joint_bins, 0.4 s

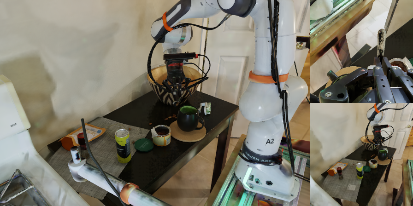R joints -24 13 -1 -118 17 90 18, 383 -87 211, -48 52 -70, 75 66 -2, 8. Camera -83 789 778, 48 -71 -52, -83 -56 -1

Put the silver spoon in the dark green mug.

114 148 121 146 125 76 114 0
